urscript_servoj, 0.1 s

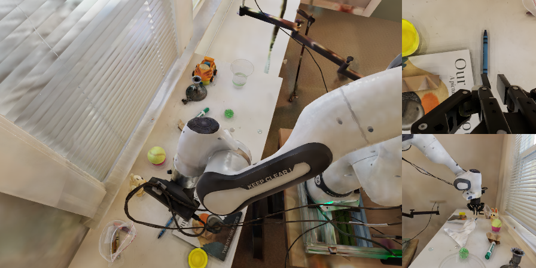R joints 12 2 -1 -129 37 144 103, 573 166 69, 22 40 -89, 88 -48 0, 17. Camera 486 267 799, 3 -45 -89, -100 -8 1
servoj([0.2057, 0.0296, -0.0096, -2.2524, 0.6417, 2.5146, 1.7969])
rq_move(206)

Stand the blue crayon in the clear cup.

servoj([0.2157, 0.0924, 0.0106, -2.2592, 0.7602, 2.6085, 1.7392])
rq_move(205)
